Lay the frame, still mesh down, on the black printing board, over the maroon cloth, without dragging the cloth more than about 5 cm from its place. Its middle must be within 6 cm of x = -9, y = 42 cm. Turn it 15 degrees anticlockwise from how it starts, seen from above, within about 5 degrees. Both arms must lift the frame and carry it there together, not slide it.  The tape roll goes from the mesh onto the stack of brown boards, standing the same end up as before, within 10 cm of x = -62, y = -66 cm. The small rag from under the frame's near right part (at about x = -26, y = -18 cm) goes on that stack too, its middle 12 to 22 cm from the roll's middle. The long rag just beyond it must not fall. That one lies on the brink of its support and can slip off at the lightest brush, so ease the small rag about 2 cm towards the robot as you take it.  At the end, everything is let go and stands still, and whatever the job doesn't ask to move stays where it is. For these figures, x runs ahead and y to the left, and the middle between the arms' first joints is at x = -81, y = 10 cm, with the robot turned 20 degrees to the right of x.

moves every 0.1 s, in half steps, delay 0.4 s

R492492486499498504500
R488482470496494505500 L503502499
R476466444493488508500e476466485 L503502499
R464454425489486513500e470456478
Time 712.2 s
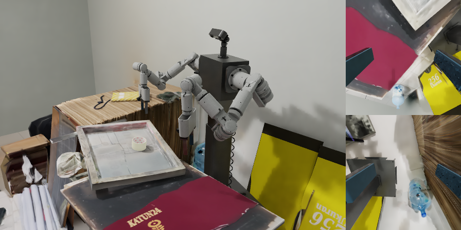C519 R442681786499600497463502593094e473642831 L516660587505600503532495594094e559623569

R461450413487482517500
R464452406487480517500
R471454398487480517500
R477458396487480519500e487474455
R487464391487480519500e492482457
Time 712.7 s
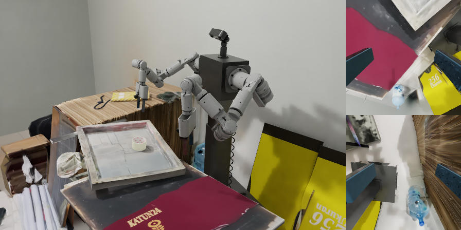C519 R435673774490599491454503589094e468636826 L515660587505600503532495594094e559623569

R493470391487480519500
R503478386485478518500
R510484385485478518500
R521492384487480519500
R529500387487480519500
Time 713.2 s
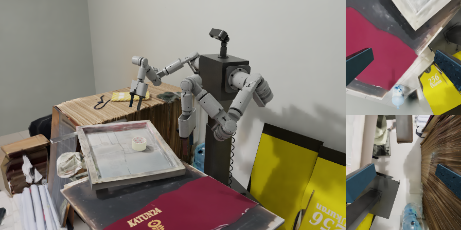C519 R428662746475594476437503578094e465630814 L515660587506600503532495595094e559623569

R537508388487480517500
R542512392488480515500
R549518396488480515500
R552522400488482515500
R557526402490484516500
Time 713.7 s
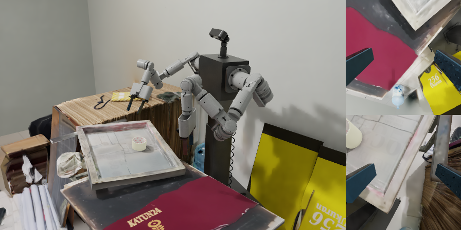C519 R431659716464584459423499564094e469633801 L515660587506600503532495595094e559623569

R557526404491484514500
R555526409490484511500
R551524412489484513500
R539518435492488510500
R529512455496494505500
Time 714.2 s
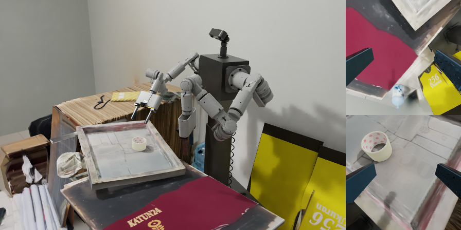C519 R444664689460573445414491550094e477641791 L515660587506600503532495595094e559623569

R515506478
R507502494
R504500499
R504500499
hold
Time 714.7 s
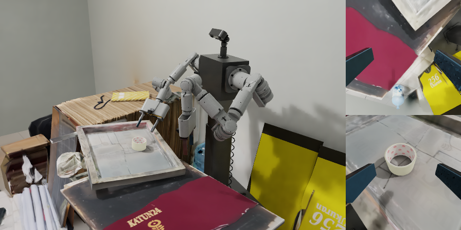C519 R453669672459565436410485542094e484646785 L515660587506600503532495595094e559623569

R495516485
R488530474
R482542462
R476550451501500498500
R475548452
R477542458
R484530469
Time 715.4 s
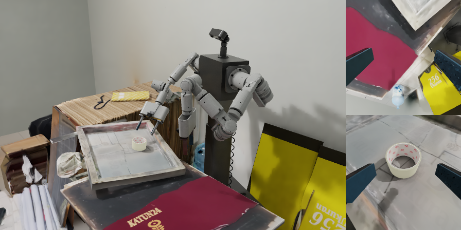C519 R452674667460565436410486542094e486646782 L515660587506600503532495595094e559623569

R489520477
R493512489500500500462
R499500497500500500462e492492499
R500498500500500500473e491492501
R500498500500498500473
